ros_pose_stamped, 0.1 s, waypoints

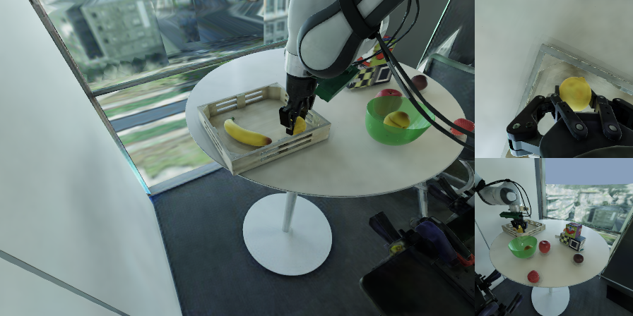R 566 186 37, 1 0 -100, -37 93 -1, 51. Camera 152 530 448, 66 -25 -71, -43 -90 -8
pose: {position: {x: 0.5661, y: 0.1859, z: 0.0366}, orientation: {x: -0.186, y: 0.983, z: -0.004, w: 0.006}}
gripper: {position: 0.0507}

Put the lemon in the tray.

pose: {position: {x: 0.5697, y: 0.1841, z: 0.0286}, orientation: {x: -0.200, y: 0.980, z: 0.000, w: 0.002}}
gripper: {position: 0.0113}
